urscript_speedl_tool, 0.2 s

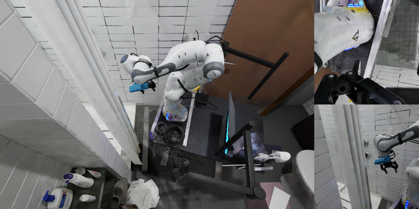R -60 877 724, 40 92 3, -92 39 10, 85. Camera 1120, 0 82 57, 100 0 0

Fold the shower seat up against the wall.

speedl(in_tool([-0.067, 0.087, 0.055, 0.11, 0.40, 0.15]), a=5)
rq_move(0)
